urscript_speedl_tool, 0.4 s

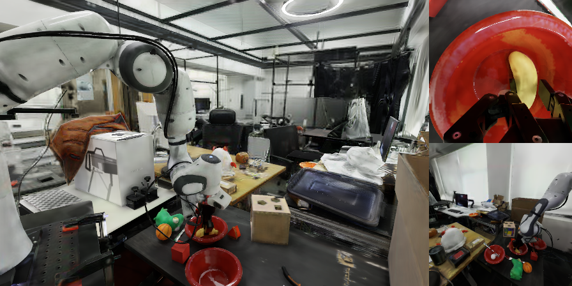R -34 535 770, -7 97 25, -25 -26 93, 35. Camera 564, 0 21 98, 100 -1 0

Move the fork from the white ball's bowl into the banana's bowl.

speedl(in_tool([0.010, 0.014, -0.112, 0.01, -0.01, -0.07]), a=5)
rq_move(153)
